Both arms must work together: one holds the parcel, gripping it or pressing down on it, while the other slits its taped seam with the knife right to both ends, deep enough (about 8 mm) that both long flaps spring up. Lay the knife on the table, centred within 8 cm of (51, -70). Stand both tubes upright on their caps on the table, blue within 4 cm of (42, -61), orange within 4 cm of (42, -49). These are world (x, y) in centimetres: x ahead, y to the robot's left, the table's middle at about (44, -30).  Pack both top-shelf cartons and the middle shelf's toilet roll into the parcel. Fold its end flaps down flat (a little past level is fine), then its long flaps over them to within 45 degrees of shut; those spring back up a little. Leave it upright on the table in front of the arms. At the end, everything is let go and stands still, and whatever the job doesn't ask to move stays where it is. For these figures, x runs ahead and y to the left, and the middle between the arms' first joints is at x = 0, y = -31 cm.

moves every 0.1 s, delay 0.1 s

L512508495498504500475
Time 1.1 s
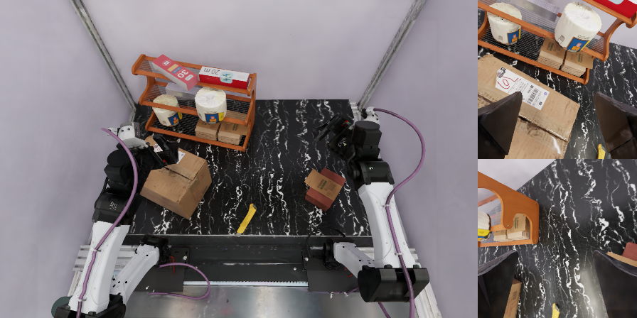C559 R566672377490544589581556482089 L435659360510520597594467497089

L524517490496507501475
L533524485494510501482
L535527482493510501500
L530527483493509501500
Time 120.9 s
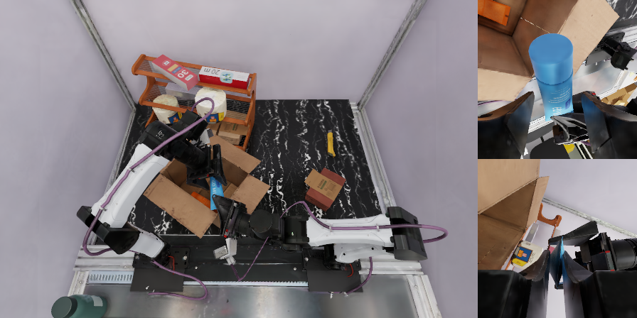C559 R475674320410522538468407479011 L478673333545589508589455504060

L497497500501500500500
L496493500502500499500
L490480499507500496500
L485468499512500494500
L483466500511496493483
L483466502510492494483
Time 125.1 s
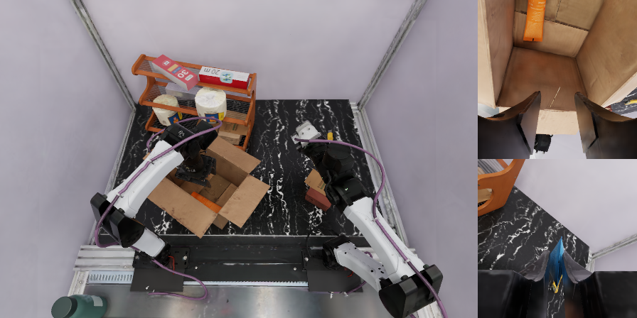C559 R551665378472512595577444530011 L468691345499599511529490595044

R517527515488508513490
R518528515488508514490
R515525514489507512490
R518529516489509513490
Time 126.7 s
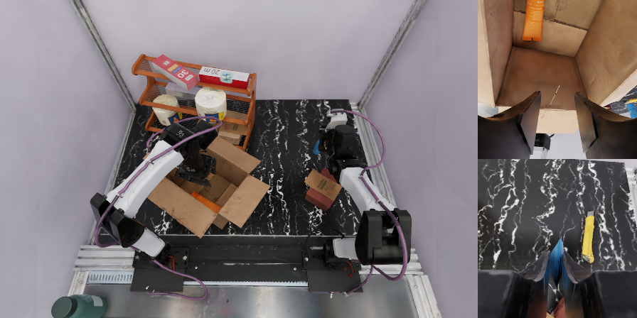C559 R574699398497539592600495505011 L468690345499599512529489595044

R502526499496502504490
R501524497497501503490
R500523496
R501526495497500501490
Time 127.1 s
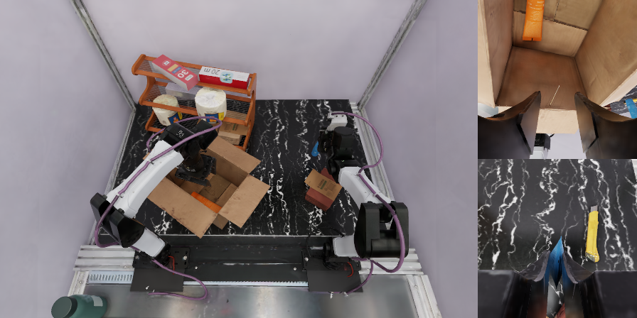C559 R575704399497540592600500503011 L468690345499599512529489595044

R501527494496500500490
R501524494496500500490
R501522494497500500490
R501522494497500500490
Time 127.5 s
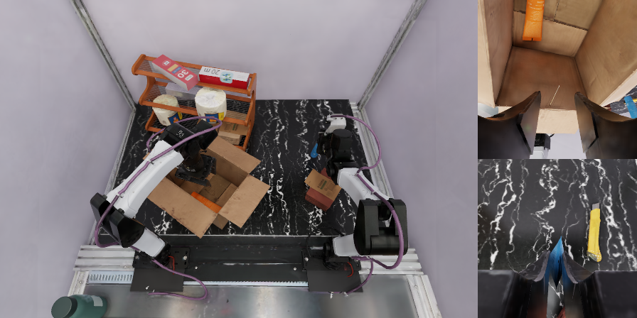C559 R575707399497539592600500503011 L468690345499599512529489595044

R501524493496500500490
R501523493496500500490
R501520493496500500490
R501517493496500500490
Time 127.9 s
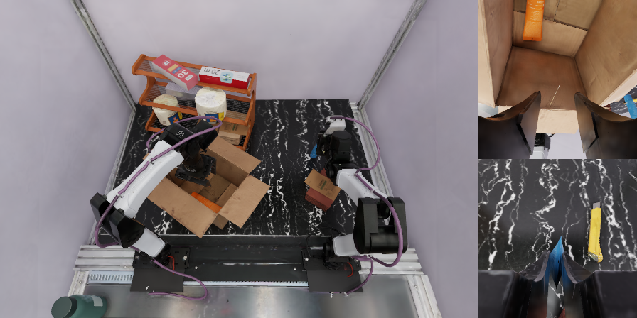C559 R575708399497539592600500503011 L468690345499599512529489595044

R501516494496500500490
R501517493496500500490
R501517493495500500490
R501516493496500500490
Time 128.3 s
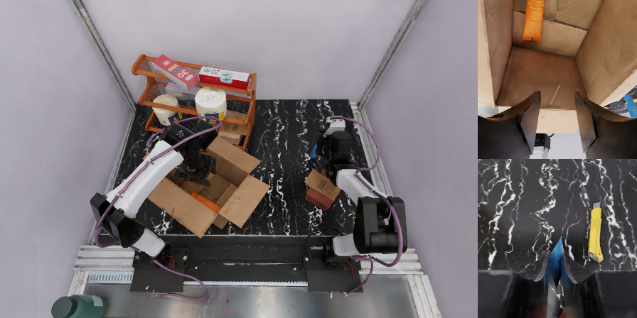C559 R575709399497539592600500503011 L468690345499599512529489595044

R500511496497500500490
R500507497
hold
hold
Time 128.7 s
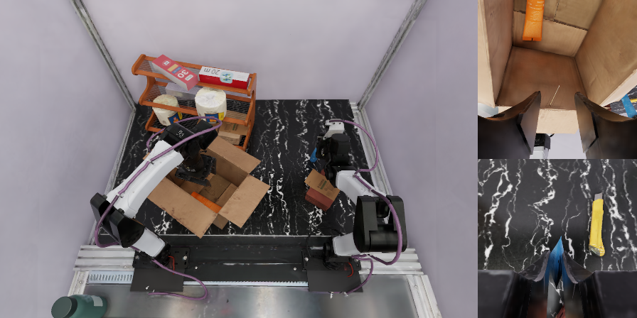C559 R575713398497542591600500503011 L468690345499599512529489595044

hold
R500502500
R500505500
R500506500
R500504500
R500504500
